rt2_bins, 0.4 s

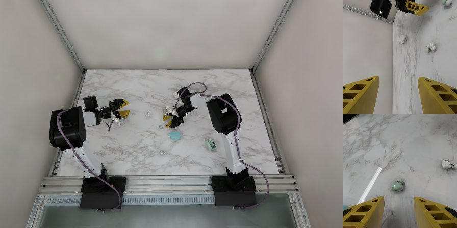R 322 17 32, -29 78 -56, 94 34 -2, 40. L 376 217 105, 42 -88 -21, -36 6 -93, 52. Camera -167 -6 951, 51 -1 -86, -1 -100 1

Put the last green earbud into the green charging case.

0 129 127 127 127 127 129 144 128 128 128 128 128 128 116
